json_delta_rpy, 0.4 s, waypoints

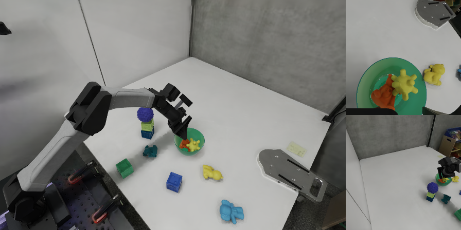R 573 -89 126, 43 -56 -70, -49 -80 34, 68. Camera 168 -418 741, 52 50 -69, 70 -71 1

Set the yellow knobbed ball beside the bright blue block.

{"arm": {"position": {"x": 24.6, "y": -29.3, "z": -31.4}, "rotation": {"roll": -0.5, "pitch": -2.2, "yaw": 0.9}, "grip": 0.93}}
